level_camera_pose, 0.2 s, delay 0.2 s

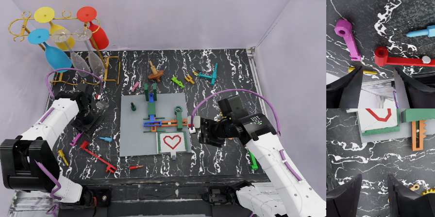R 172 675 148, -52 85 4, 8 0 100, 38. L -331 774 187, -11 99 -11, 88 5 -47, 47. Camera 839, 1 93 37, 100 -1 0
R543669287448585504508500600038 L417693297489599489588505453047

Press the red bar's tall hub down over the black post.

R543669287448585504508500600039 L415696291486597479587501450046
